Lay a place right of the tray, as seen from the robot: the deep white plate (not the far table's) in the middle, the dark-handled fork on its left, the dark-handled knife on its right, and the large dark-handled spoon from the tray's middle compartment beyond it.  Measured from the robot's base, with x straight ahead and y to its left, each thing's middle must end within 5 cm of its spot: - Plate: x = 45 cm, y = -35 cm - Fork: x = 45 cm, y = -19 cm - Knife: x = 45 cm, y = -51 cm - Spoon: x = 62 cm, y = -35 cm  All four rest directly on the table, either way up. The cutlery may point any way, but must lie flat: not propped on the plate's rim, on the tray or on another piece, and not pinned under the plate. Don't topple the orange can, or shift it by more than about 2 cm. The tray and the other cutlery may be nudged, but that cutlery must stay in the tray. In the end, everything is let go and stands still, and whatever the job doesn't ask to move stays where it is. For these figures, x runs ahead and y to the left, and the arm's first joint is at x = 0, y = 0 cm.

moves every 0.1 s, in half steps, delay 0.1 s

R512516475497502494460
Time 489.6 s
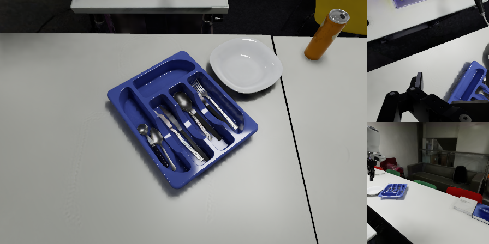C563 R438562414531594510592473471087e467481514

R522530452494504492460
R533544432490506488460
R536552422489508485460
R539556419489508485465
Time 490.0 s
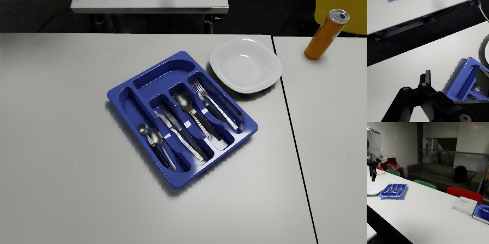C563 R441565410534594508591470470066e467480512

R538554421489508485474
R539556422488508484483
R541556423488508484492
R539556428487508485500
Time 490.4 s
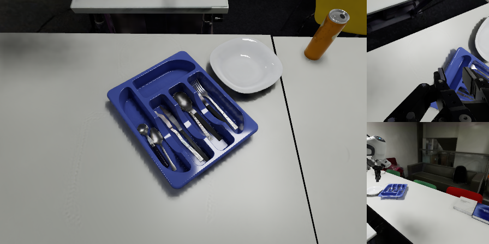C563 R448573398542591501586461468030e464477503

R544558434487506485500
R548562439485506484500
R551562444485506484500
R553564451487508485500
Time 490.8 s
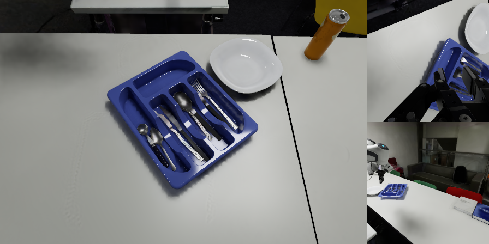C563 R455582388549587495582452467030e462476495

R558566458487508485500
R558566464487508485500
R561566472485508486500
R561568480487508488500
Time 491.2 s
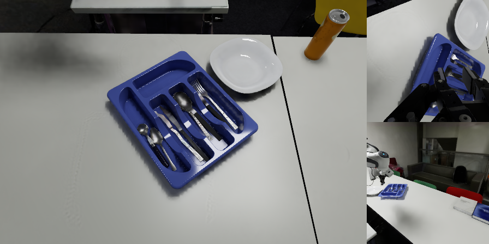C563 R465591382556582488576444467030e461475487

R562566486487508488500
R564564496487508488500
R565564503487508488500
R563564509487508488500
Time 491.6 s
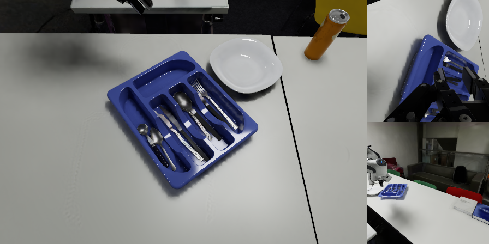C563 R476600380561577482570436467030e461475481

R563562517485508489500
R562560524485508489500
R559558527487508491500
R558556534487508491500
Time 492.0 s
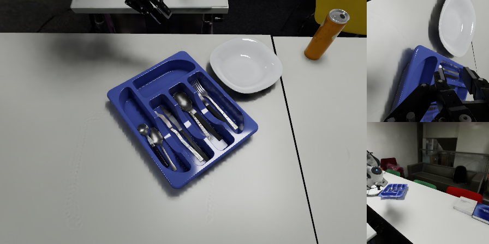C563 R488609383567570475563429469030e463475475

R558556537487508491500
R558554540488508492500
R560556541488506492500
R563556541490506491500
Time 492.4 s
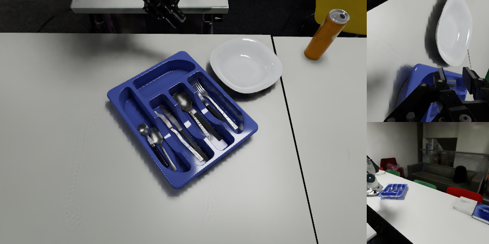C563 R496616388569565468557424470030e465476470

R558554537490504491500
R542542528493502493500
R532540510494502497500
R527536495
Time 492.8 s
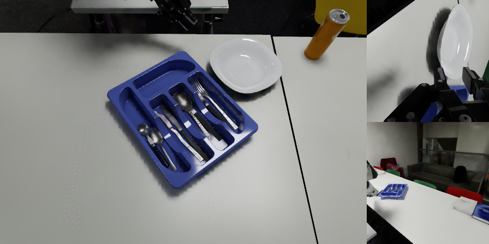C563 R505624394572560464552420471030e470477462

R525534488
R523534483
R519532482
R516528482
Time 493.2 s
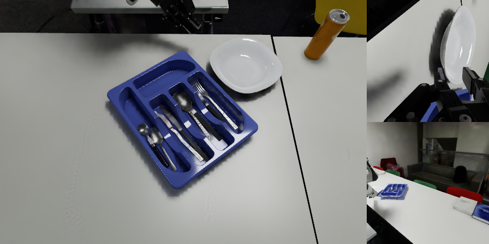C563 R509629394572559463552419471030e473479456

R514524485
R514522485
R514520485
R512518487
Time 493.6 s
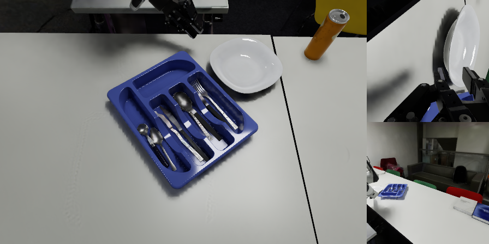C563 R510632393572559463552419471030e476481451

R511514488
R508508491
R505504491
R504502493
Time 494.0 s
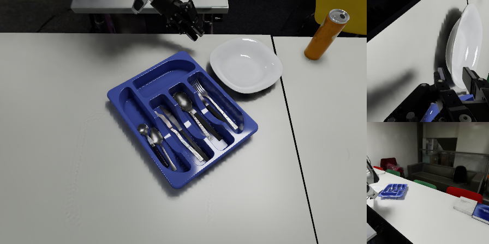C563 R511634392572560463552420471030e478482449

R504500493
R504500493
R504500496
R503500497
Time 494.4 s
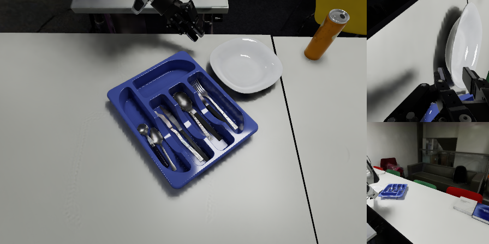C563 R511634392571559463552419472031e478483448

hold
hold
hold
R521510484
R541518470500498500500
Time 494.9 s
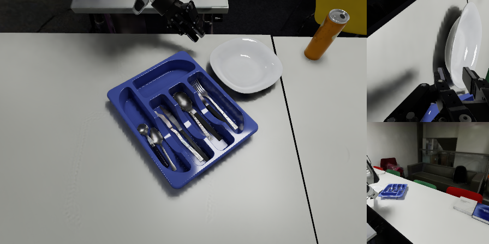C563 R512634391571559462552419472030e479483448

R558530461
R566542458
R558546464
R547548470
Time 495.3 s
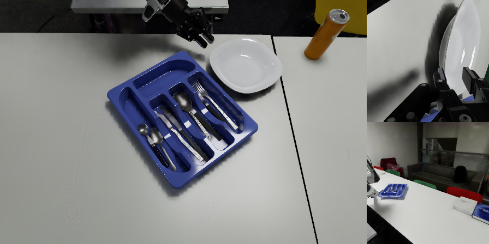C563 R520636386572558462552419474031e483486444

R532540477
R522532482
R512520487
R507512490
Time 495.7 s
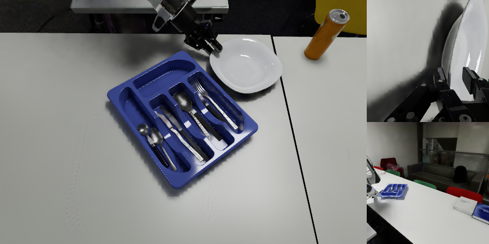C563 R526642383572559463552419473031e488490438

R503506494500500500470
R500502497500500500470
R499500499500500500473
R497500500500500500482
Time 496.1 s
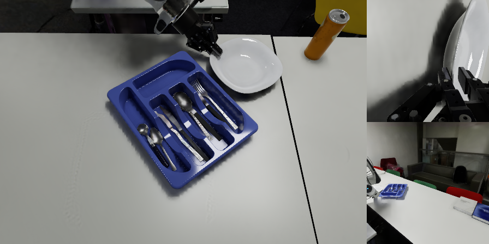C563 R527643382572559463552419473018e489491437

R499498499500500500491
R496500499500500500493
R494500500500500500493
R494500500500500500493
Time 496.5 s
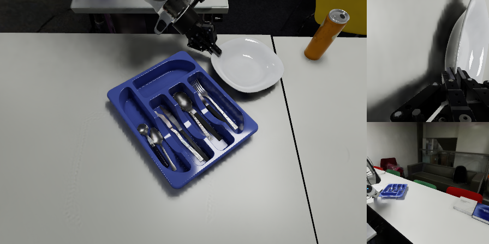C563 R527643382572558463552419473008e489491437

R494500500
R494500500
R496500502
R496500502
R496490502
R496480502497500497493
R496456502495500493493
R494432503494500489493
R495402506491498483494
R496376507489500476494
R504384504489500476494
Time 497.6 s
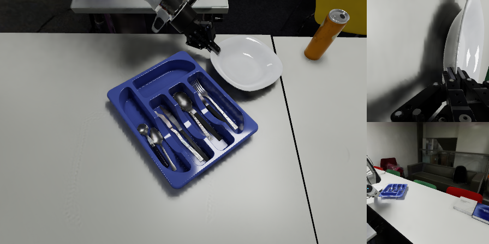C563 R525639382574556462550417475007e487489439

R510404504492502479494
R514428505495500485494
R516446506498500487494
R517454505500500489494
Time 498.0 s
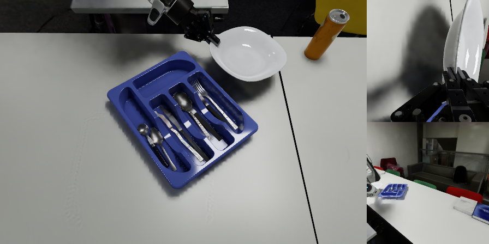C563 R524631381576551460547414478007e483485444

R517458502500500489494
R513462501501500490494
R508470500500500492494
R503482500
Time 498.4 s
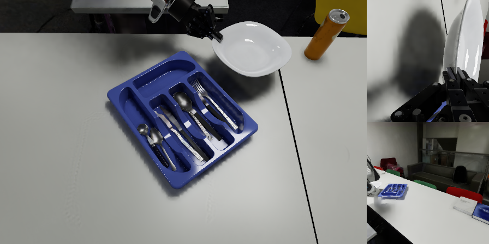C563 R526627382578548460543413479007e481484447

R499494499
hold
R499506499
R500506497
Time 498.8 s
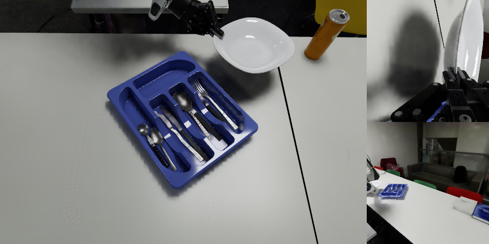C563 R526625382579547460542412479007e480483449

R500506497
R500506497
R500506497
R500506497
R501506499
R472502498501502501494
R442496498
R415490498501506501494
R429486500500508500494
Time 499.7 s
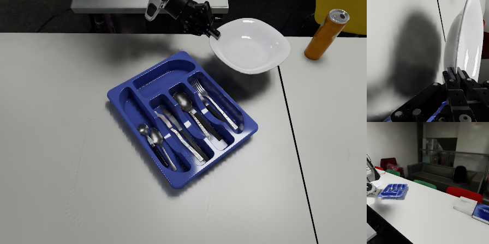C563 R522625382578548460542412478007e479483448

R428482504500508500494
R430476509499506499494
R420472510500506497494
R439472507500506497494
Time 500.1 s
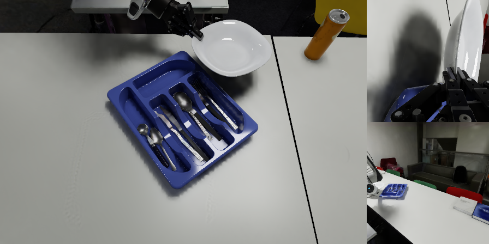C563 R510626382577549459543413476007e475482448

R435472505499508499494
R432474506499508499494
R421474506499508499494
R438476505499506499494
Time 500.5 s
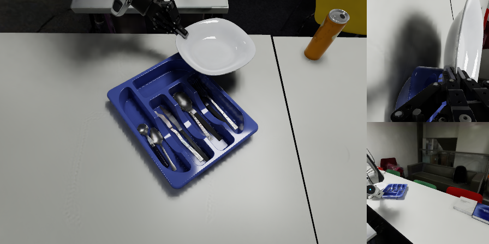C563 R500624383576549457542413474007e471481450

R432478503499506499494
R429480503500506497494
R419480502500508497494
R436482496499508499494
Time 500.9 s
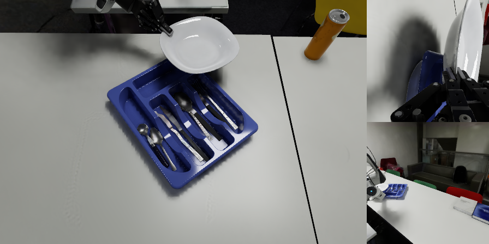C563 R487624384575550456541413473007e466481451

R430482493499508499494
R426484492499506499494
R413486491499506499494
R430490490
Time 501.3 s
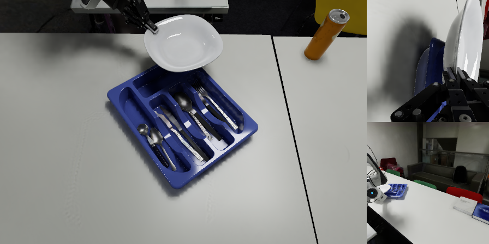C563 R477622385573549453540413471007e463481452

R426494489500506500494
R423498492500506500494
R410500491
R427500490
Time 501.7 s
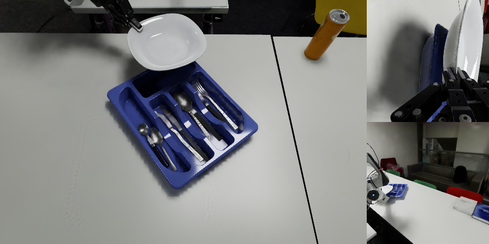C563 R467621385572549451539413470007e460481452

R422502490501506501494
R419502491
R408500491503506500494
R427500490
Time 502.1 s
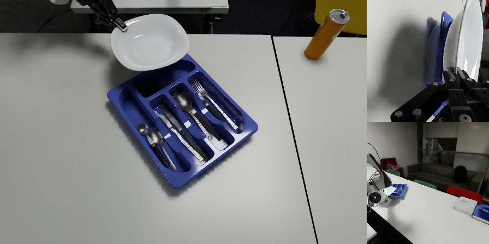C563 R454621386570550449539413469007e457483449

R422500490
R419500491500504500494
R406500490500504500494
R426500489
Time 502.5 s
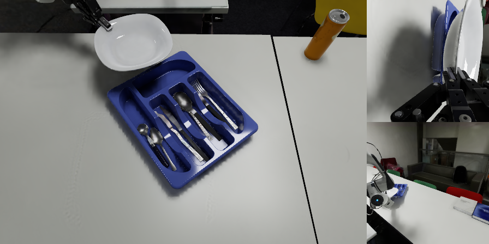C563 R443621386569550447537413467007e453485446

R420502489501504501494
R417502489503504500494
R406500490503504500494
R425500490
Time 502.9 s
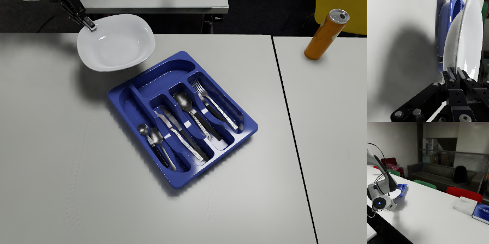C563 R433621387568550446537413466007e450487443

R422502490500504500494
R417502489500504500494
R406500490500504500494
R425500490
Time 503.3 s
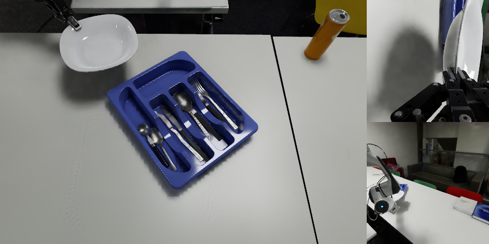C563 R420621387566550444536414465007e446491440

R420500489503502500494
R417502489503502500494
R406502487503504500494
R426502489
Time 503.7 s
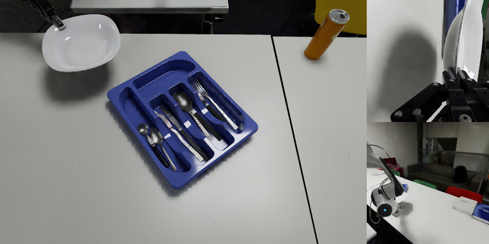C563 R408621388564551442535414463007e441494438

R423502489
R417502489500502500494
R406500487500502500494
R426502486
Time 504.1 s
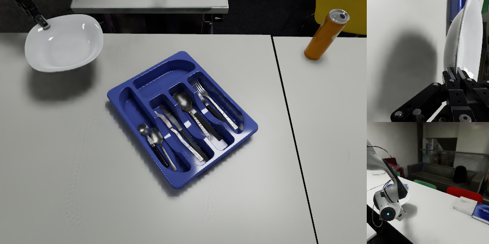C563 R397621388562551441534414461007e436498436

R423504486
R422508485
R410510482
R430510482
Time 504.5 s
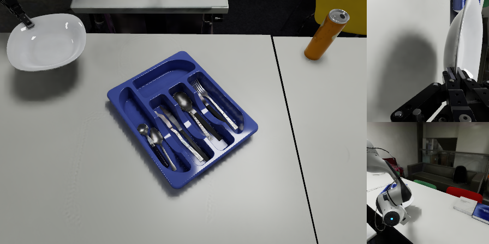C563 R385621389561552440534415461007e430503435

R430524482
R428536480
R421546479
R434562477
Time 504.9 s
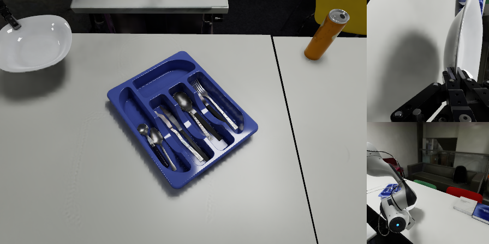C563 R374624390561552440534415460007e423510434

R451570477
R469570472
R480562468
R483550465494500497494
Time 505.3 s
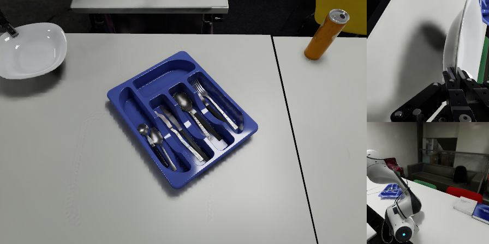C563 R368633392562553442534416459007e416519433

R486534465493500499494
R487526467492502500494
R490520466492502500494
R493520466492502500494
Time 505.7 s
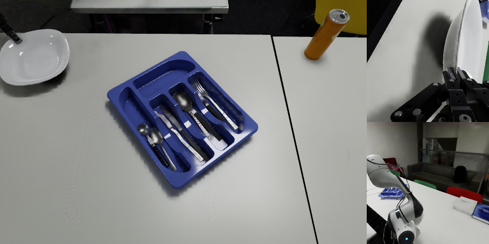C563 R367639391563553443534416458007e414524432

R493516466492502500494
R493518466492502500494
R493520466490502502494
R493520469490502502494
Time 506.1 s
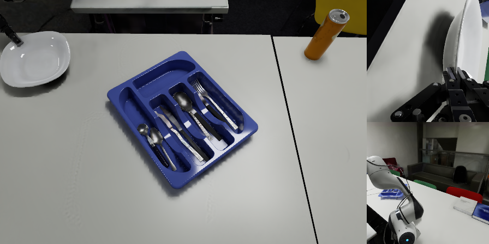C563 R367641391563553444533416458007e413525432

R493520469490502502494
R493514469490502502523
R493512469492502503523
R493512469492502503521
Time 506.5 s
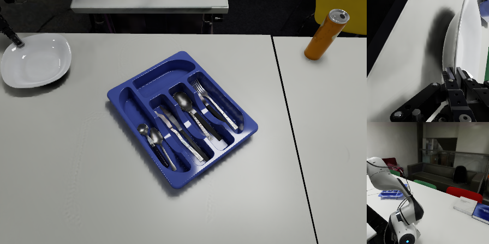C563 R366642391563552443532415458013e413527432

R495514471492502503512
R495516473493502505500
R496518475494502503500
R496518480
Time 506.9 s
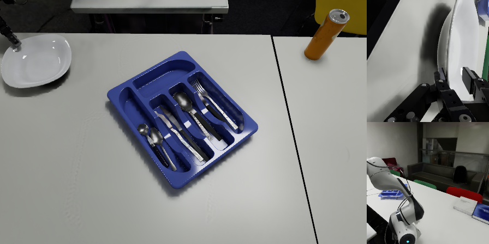C563 R366641389563551442532414460030e412527432

R494520489
R494516495
R496512499
R496506502
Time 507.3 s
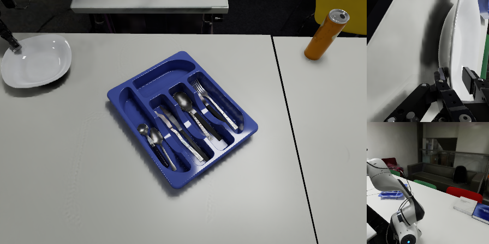C563 R366643387563550441532414461030e412528432

hold
hold
hold
hold
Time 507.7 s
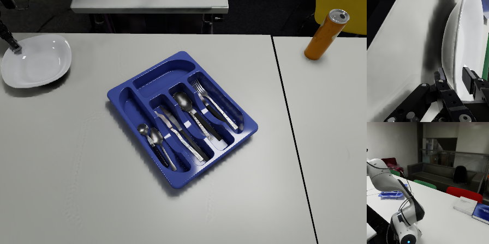C563 R366644387562551441533414461030e412528432

hold
R474470528
R447444552
R442406560508510500492
R450374560514518497493
R498382517520524494495
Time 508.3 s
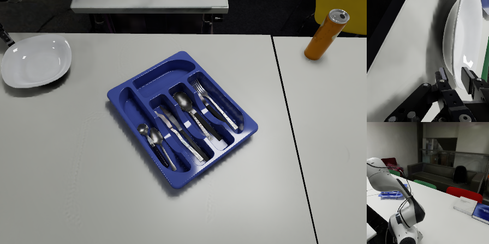C563 R359640391560553440535415460027e410528434

R546404477524528492500
R582436453525528490500
R601468441528528493500
R604482438527532495500
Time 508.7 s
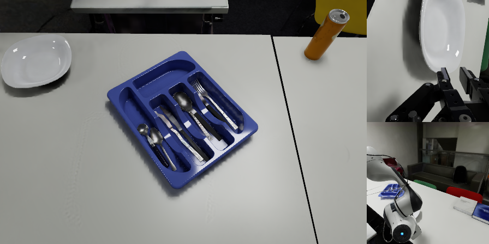C563 R357626390552558437527419448022e418514436

R598486441524534495500
R594486445524536495500
R590484450522538493500
R589482451521538495500
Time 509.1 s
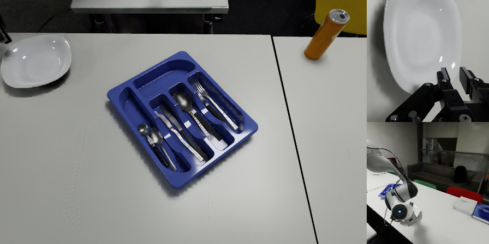C563 R369626378543566439519427435022e431505432

R589482451521538495500
R590482452521536495500
R590482452521536495500
R592484454521536495500
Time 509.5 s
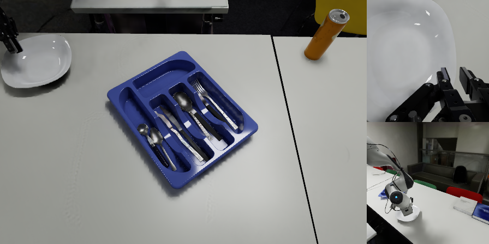C563 R380627369533573440508435425022e443498432

R592484454518536495500
R590486455518536495500
R592488457518536495500
R592488457520536494500
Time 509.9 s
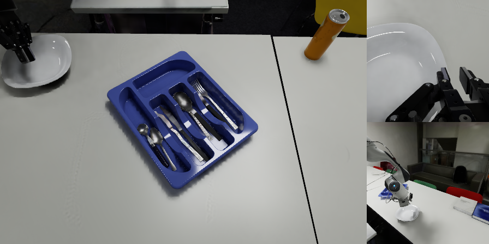C563 R390626361525578443497442419022e453494433

R592490457520534494500
R592490459518534495500
R590492461520534496500
R589492462520534496500
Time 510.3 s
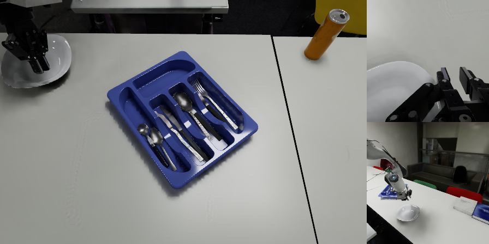C563 R404626351516585449481452414022e462492433

R591492464521534495500
R589494465522532496500
R588492464522532496500
R586494462521532498500
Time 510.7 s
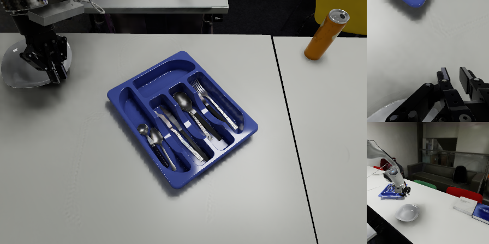C563 R417626344509590456467461414022e470492433

R585496461521534498500
R582500461521534498500
R576504461523534499500
R573506462524534500500
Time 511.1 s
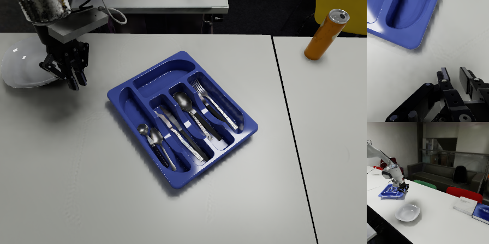C563 R432625337505593464453470417022e478492433

R572508463526532502500
R576510464526532502500
R578510466527532500500
R576508467527534500500
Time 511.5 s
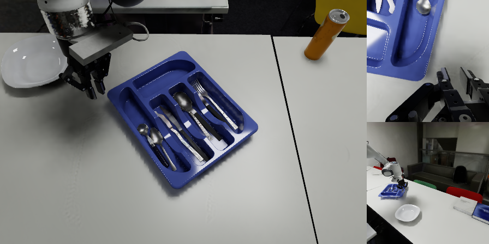C563 R445625331500596473441478422022e488496431

R578508468527534500500
R577506470527534500500
R577506470528532502500
R577504473524528503500
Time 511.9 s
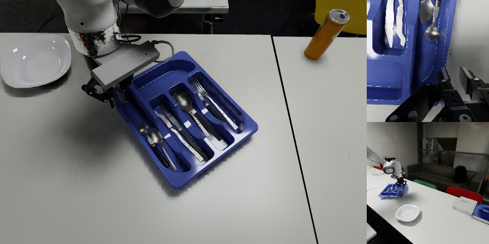C563 R458626326498599484429487430022e497501429

R578502471523524505500
R580502473520522505500
R553500484517516505500
R553500484512510505500
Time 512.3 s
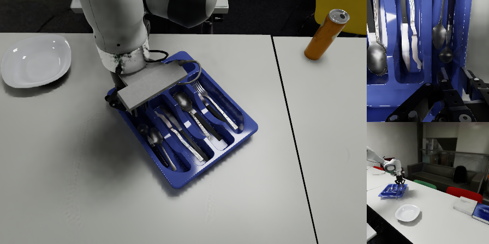C563 R472627321498600492422493438022e503507427

R559500486510508504500
R567498486510506504500
R560498490507504504500
R555506491507502504500
